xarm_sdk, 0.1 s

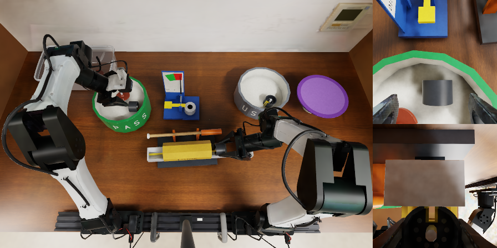R 240 -121 93, -6 87 -50, -100 -7 0, 44. L 416 224 156, 6 -57 -82, -100 0 -7, 62. Camera 43 1 785, 39 1 -92, 1 -100 0
right.set_servo_cartesian([240.5, -120.6, 93.1, 179.7, 60.3, -86.5])
right.set_gripper_position(401)
left.set_servo_cartesian([416.1, 223.7, 156.4, -175.3, -34.4, -92.6])
left.set_gripper_position(571)

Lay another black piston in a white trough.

right.set_servo_cartesian([243.5, -121.0, 94.3, 180.8, 60.2, -85.6])
right.set_gripper_position(307)
left.set_servo_cartesian([416.2, 223.6, 156.2, -175.2, -34.4, -92.6])
left.set_gripper_position(570)
